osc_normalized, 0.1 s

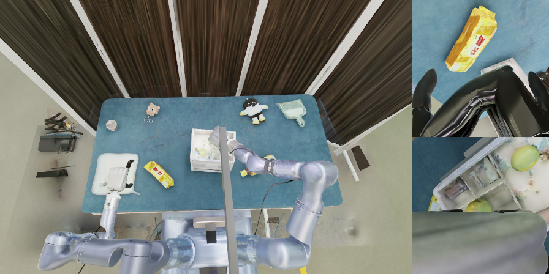R 442 -65 260, -6 -15 -99, 63 76 -16, 51, tips -11 94 122, -25 135 141, -26 84 88, -42 83 81, -55 84 64. L 331 366 179, 32 -52 -79, 90 -10 43, 104, tips 31 70 134, 44 161 135, 36 81 79, 48 81 65, 66 80 60. Camera 60 36 1229, 40 -3 -92, -2 -100 2

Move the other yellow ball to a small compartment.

[-0.014, 0.036, 0.024, 0.081, 0.063, -0.042, -0.08, 0.000, 0.000, 0.000, 0.000, 0.000, 0.000, 0.000, 0.000, 0.000, 0.000, 0.000, 0.000, 0.000, 0.000, 0.000, 0.000, 0.000, 0.000, 0.000, 0.000, 0.000, -1.00, 0.000, 0.000, 0.000, 0.000, 0.000, 0.000, 0.000, 0.000, 0.000, 0.000, 0.000, 0.000, 0.000, 0.000, 0.000]
